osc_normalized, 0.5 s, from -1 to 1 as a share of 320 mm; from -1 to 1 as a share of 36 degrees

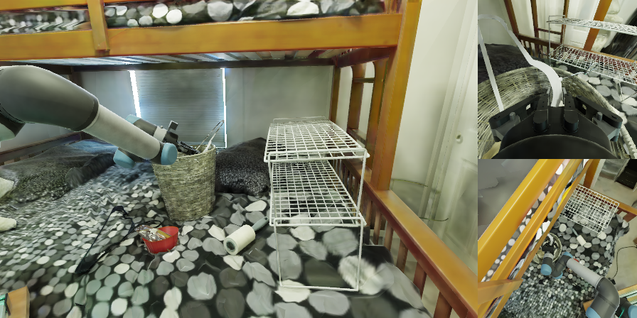R 714 424 245, 79 -36 -49, -35 -93 10, 22. Camera 244 -464 541, 58 76 -31, 79 -61 -2

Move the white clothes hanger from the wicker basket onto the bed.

[0.071, 0.013, 0.051, -0.007, -0.019, 0.000, 0.99]
